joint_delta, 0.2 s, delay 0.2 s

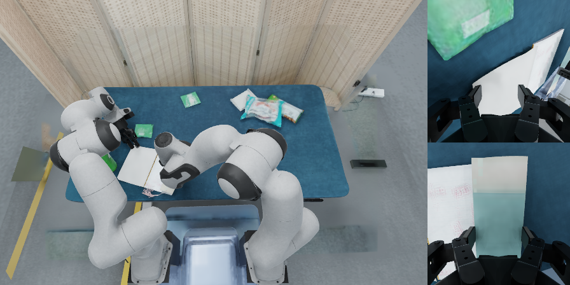R joints 33 23 17 -130 -14 151 37, 339 165 54, 1 0 -100, -36 -93 0, 63. L joints 31 51 -11 -85 -5 89 4, 486 395 36, -57 -47 -67, -21 -71 68, 51. Camera -106 -22 1211, 46 0 -89, 0 -100 0

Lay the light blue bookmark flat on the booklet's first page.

R527551503557478488502479 L500500500500500500500501
